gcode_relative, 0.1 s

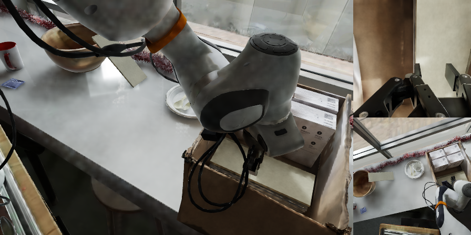R 533 -424 120, 20 -6 -98, 94 29 18, 40. Camera 134 -542 603, 52 53 -68, 73 -69 2

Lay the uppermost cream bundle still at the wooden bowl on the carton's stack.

G91 G1 X-0.7 Y3.1 Z24.5 A-0.1 B0.3 C0.1 S39.9
